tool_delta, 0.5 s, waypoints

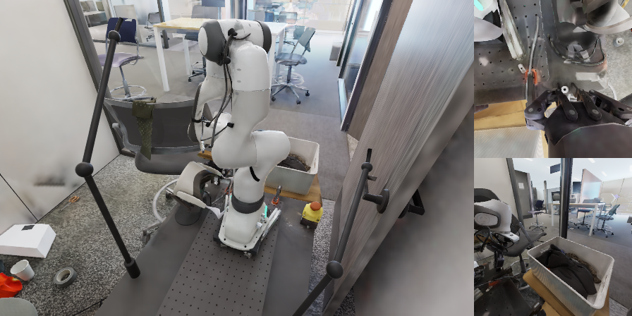R -101 800 854, -12 95 -29, -92 0 40, 32. Camera 926, 0 61 79, 100 -1 0

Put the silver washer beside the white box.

R496500505500499498499
